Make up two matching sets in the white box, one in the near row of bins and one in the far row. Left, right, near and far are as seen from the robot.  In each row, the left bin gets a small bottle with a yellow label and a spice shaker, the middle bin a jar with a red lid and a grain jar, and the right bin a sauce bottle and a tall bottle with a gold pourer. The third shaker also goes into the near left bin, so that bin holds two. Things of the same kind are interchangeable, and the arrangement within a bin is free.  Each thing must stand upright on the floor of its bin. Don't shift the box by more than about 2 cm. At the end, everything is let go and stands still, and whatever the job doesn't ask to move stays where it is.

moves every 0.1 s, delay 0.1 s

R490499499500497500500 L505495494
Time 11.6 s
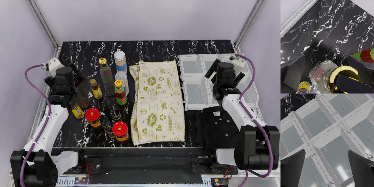C560 R592701391540544581585516449087 L411692382459540582583479552087

R481498497500494499500 L510489489
R464495494500489498500 L516481481
R449492491501485497500 L519471476
R434487488502480496493 L518461472503497500500
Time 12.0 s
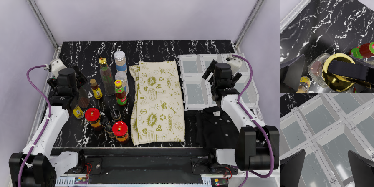C560 R589702391537544581586516452087 L414693380461542582584480550087

R427484486502478496493 L517455470504496500500
R422484484502477495492 L510449468504496502500
R421486484502477494500 L504447466503497503500
R421484484503478494494 L488440468502499507500
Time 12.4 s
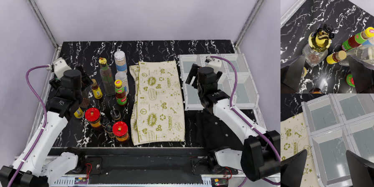C560 R561700387512543589597514480078 L424681371464540584586479546087

R422480486505478494500 L476434471503502509500
R421475489506478495493 L467427473503506513500
R419474492507478495500 L463424473503510515500
R418474493507478496494 L468426476503514516500
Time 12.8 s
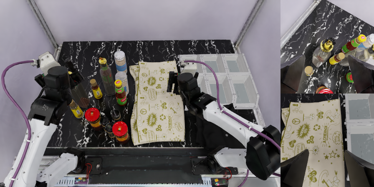C560 R538698381491543590599510505073 L420664365463535586587481545087

R417474493508478496500 L476432479502517516500
R415472493508477498494 L486443482501518515500
R412469493509476500500 L493448484501519514500
R413469493509475501494 L500459489500518511500
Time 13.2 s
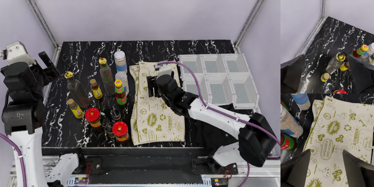C560 R509696376469543585594503533065 L406639356464523590592490539087

R414469492509475502500 L503466491499516509500
R424472492508477502495 L508473493499515507500
R433473493508480503500 L509476492500512506500
R448475494507484504500 L509483494501509505500
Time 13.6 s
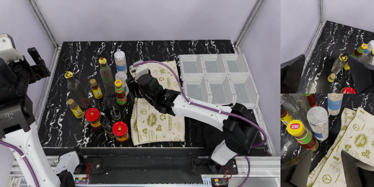C560 R486693373451541577584500554059 L404629353472522593596497529087

R458475495506487504500 L508489496501507503500
R471477497506491504500 L506492497501505503500
R479478499505494505500 L503491498502503502500
R486481499504496504500 L501490498502502503500
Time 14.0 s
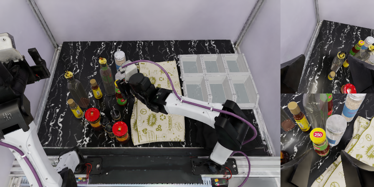C560 R477692372443540572578499563058 L406628352477523595597498524087

R488481500504497505500 L500489498503501503500
R488481501504498505500 L500490498503501502500
R489481501504498505500 L501493499
R490482501504499504500 L500495500
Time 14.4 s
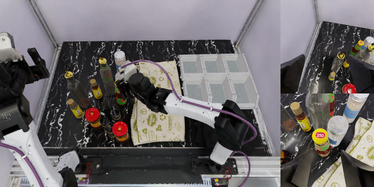C560 R476691372442539571577499564058 L406627352478521595597500522087

R492487500503499503500 L500497500
R496494500
hold
R502503501
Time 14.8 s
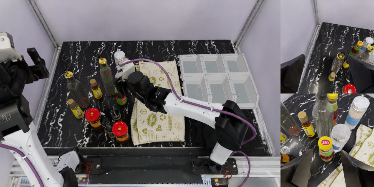C560 R473686372439534571576500565058 L406626352479520596598500522087

R502503501
R502503501
R502503501
R502503501
R502502500
R502502500
R502502500
R502502500
R502502500
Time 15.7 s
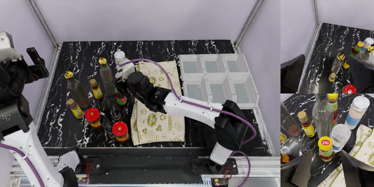C560 R473686372439534571576499565058 L406625352479520596598500522087

R502502500
R502502500
R502502500
R502502500
R501502500
R501502500
R501502500
R501502500
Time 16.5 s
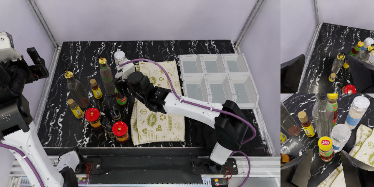C560 R473686372439534571576499565058 L406626352479520596598500522087

R501502500
R497508503
R493513506
R488520510
R484523514
R484518515
R484510515502500503500
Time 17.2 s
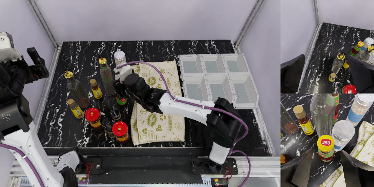C560 R471695374441539571576498565058 L406626352479520596598500522087

R485499513503499505500
R487492513504499506500
R489486511504499506495
R491483509504499506495
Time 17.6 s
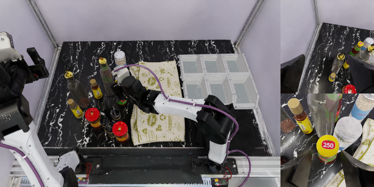C560 R468701375441540570576498565057 L406626352479520596598500522087

R492483508503499505492
R492484507503499505495
R492485507503499504492
R492485507503499504495
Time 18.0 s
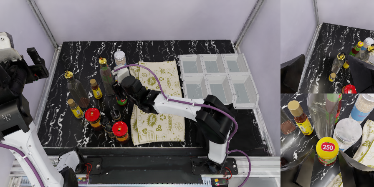C560 R468701376441539571576498565049 L406626352479520596598500522087

R493486506502499504493
R495491504501499503495
R497496501500499501460
R498501499500499500460
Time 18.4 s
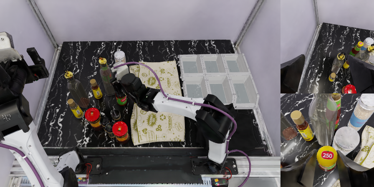C560 R466697378440535572576499565037 L406626352479520596598500522087

R499502498500499500469
R499502498500499500469
R499502498500499500469
R501491497502499501490
R502479496504500503490
R504462494504500503490
R507445491503500503490
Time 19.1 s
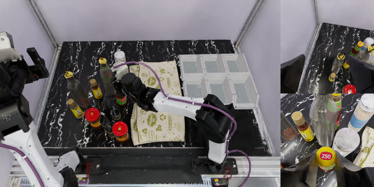C560 R466697378439534571576499565032 L406626352479520596598500522087

R511427490502500503490
R511429490503500504490
R508430492506501507490
R508416492507501510490
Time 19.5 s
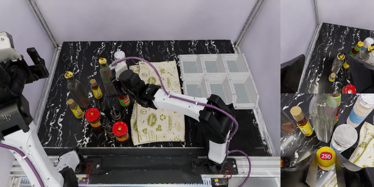C560 R468695377442542569576497565032 L406626352479520596598500522087

R505422494508501510490
R504425495508501511490
R505419493508501511490
R506427493507501511490
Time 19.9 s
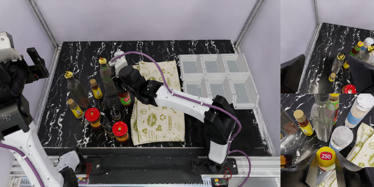C560 R469689376442544569575496566032 L406626352479520596598500522087

R507418491506501510490
R505424492507501511490
R505430492507501511490
R504439492507501512490
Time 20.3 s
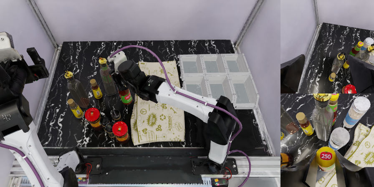C560 R470682375443546568575496566032 L406626352479520596598500522087

R505446492507501511490
R504446493507501511490
R503445494508501512490
R502450497507501512490
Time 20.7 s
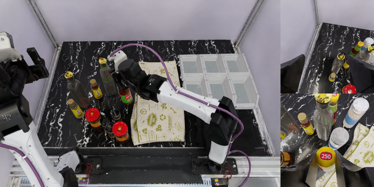C560 R470679374442545568575496566032 L406626352479520596598500522087

R502463500506502509490
R501481503504502506490
R498498505501502502490
R497510505
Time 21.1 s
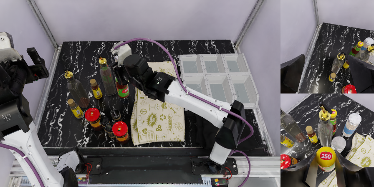C560 R471665373439534571575499566032 L406626352479520596598500522087

R497513503
R497513503
R497512503
R504512505499501498490
R511511507499503498490
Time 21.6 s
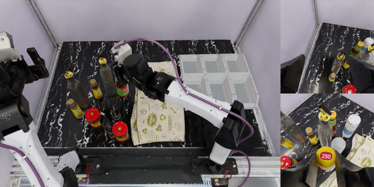C560 R471665373439534572576500565032 L406626352479520596598500522087

R526507511499505498490
R539506514499507499490
R559504520499511499490
R573495522500513500490
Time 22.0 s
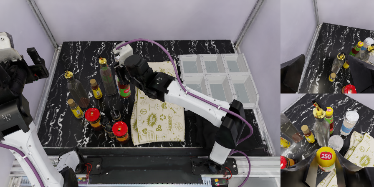C560 R475670376443537573578499562032 L406626352479520596598500522087

R580484521502514502490
R581481520503513502490
R580486518502513501490
R577495518500512500490
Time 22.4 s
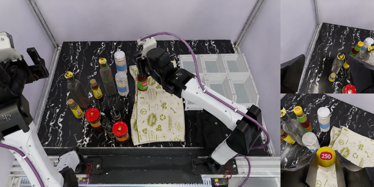C560 R498666385455535582588500548032 L406626352479520596598500522087

R574502517499510498490
R572506516498509498490
R571507515498508497490
R571506514498508497490
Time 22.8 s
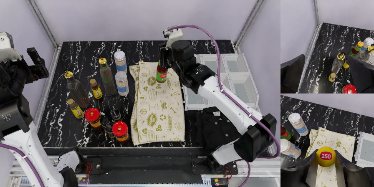C560 R519664393468533589594501533032 L406626352479520596598500522087

R570505513498508497490
R569505512497507498490
R568506512497507498490
R567507512497507498490
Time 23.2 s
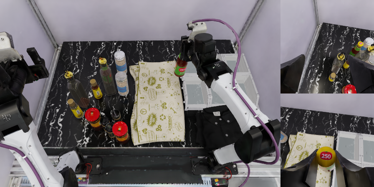C560 R546663402485533593599501516032 L406626352479520596598500522087

R566506513497507498490
R564506515497507498490
R563505518497506499490
R563504522497506499490
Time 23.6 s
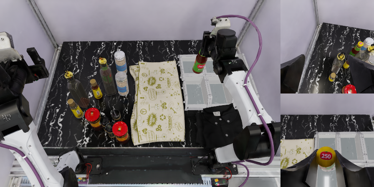C560 R570664407499533594600500501032 L406626352479520596598500522087

R563502523498507499490
R563500523498507499490
R563499523499507499490
R564499524499507499490
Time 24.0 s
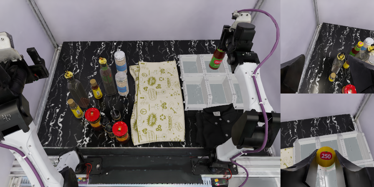C560 R592664415513535593599500486032 L406626352479520596598500522087

R563503526499507499490
R562505528498507499490
R554511530498505500490
R547514532498503500490
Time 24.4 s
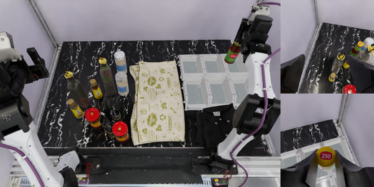C560 R614665424526534590596500472032 L406626352479520596598500522087

R533517529
R523518528498499500490
R512515523499497500490
R506510519500496499490
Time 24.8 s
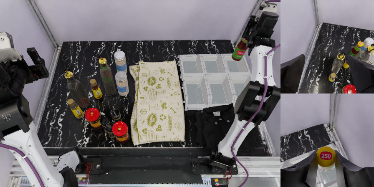C560 R626672434531536588594500467032 L406626352479520596598500522087

R502503511500496499490
R501495506501496499490
R500490503502496499490
R499489501502496499490
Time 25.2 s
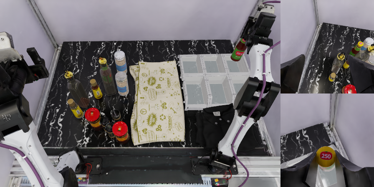C560 R628676438531538587594500467032 L406626352479520596598500522087

R499492500502496499490
R498494500501496499490
R499494500501496499490
R500494500
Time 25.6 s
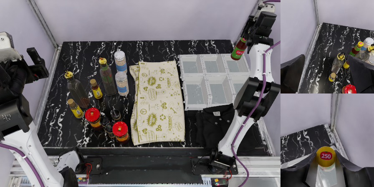C560 R627675438529537588595500468032 L406626352479520596598500522087

R501494499
R501496499
R500498499
hold
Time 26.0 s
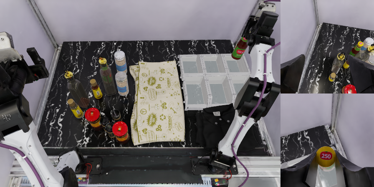C560 R628674438528536589596499470032 L406626352479520596598500522087

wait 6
R499502499
R499505499
R499513499
R499521499
R498533500
R496537500
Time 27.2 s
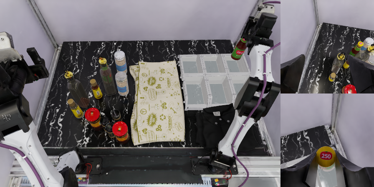C560 R628678439528536589596499470032 L406626352479520596598500522087

R495532501
R495525502
R496518503504501499490
R496509503504501499490
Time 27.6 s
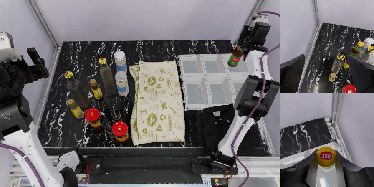C560 R628689438527539588596499471032 L406626352479520596598500522087

R495509503503501499490
R494510503
R493514502
R493518501
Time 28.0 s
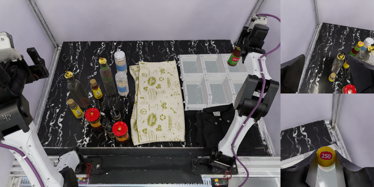C560 R628690439528536589596499471032 L406626352479520596598500522087

R494519500
R495520500
R495521500
R495521500
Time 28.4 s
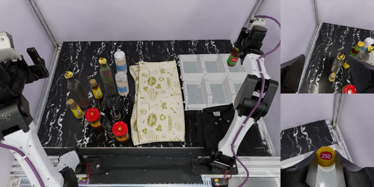C560 R627692440527534590596499471032 L406626352479520596598500522087

R495520500
R496518500
R496517500
R496517500
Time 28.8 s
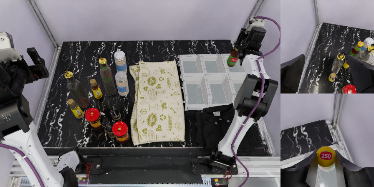C560 R627692440527534590596499471032 L406626352479520596598500522087

R496518499498501501490
R496518499497501501490
R496517499497501501490
R498512500
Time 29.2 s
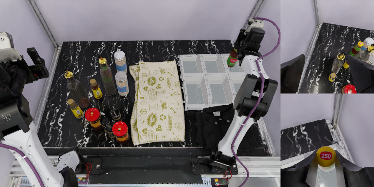C560 R626694440528534590596499471032 L406626352479520596598500522087

R499509500
R501507500
R502507500
R502506500
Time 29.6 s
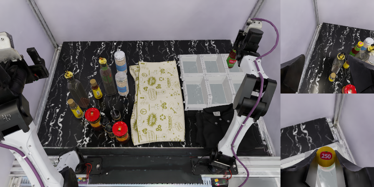C560 R625695440528535589596499470032 L406626352479520596598500522087

R501503500
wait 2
R501507500
R501512500
R501512499
